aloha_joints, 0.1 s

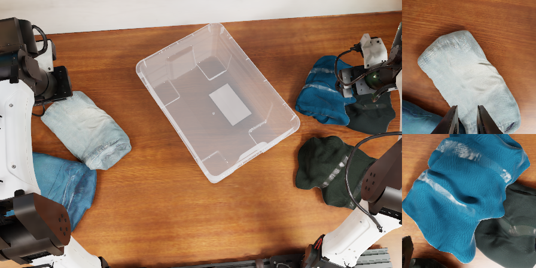R joints -25 113 100 -59 -10 -29, 426 -410 154, 35 4 -94, 9 -100 0, 95. L joints 8 106 107 -68 -1 0, 429 318 220, 36 7 -93, 16 -99 -1, 17. Camera 39 20 903, 35 -3 -94, -8 -100 0
[0.144, 1.849, 1.872, -1.191, -0.014, -0.002, 0.18, -0.431, 1.968, 1.753, -1.033, -0.182, -0.498, 1.00]

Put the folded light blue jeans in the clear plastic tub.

[0.156, 1.767, 1.640, -1.102, 0.014, 0.071, 0.62, -0.431, 1.968, 1.753, -1.033, -0.182, -0.498, 1.00]
